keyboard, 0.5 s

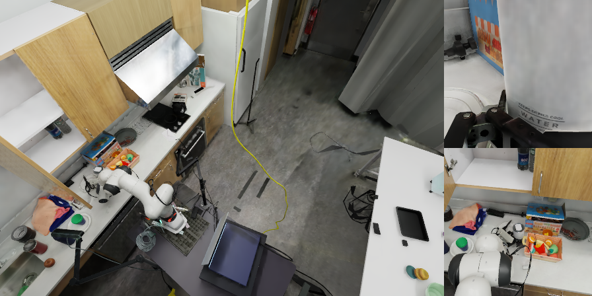R -1107 1815 1004, -39 25 89, 92 -1 40, 88. Camera 1871, 0 81 58, 100 0 0

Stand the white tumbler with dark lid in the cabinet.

> s1
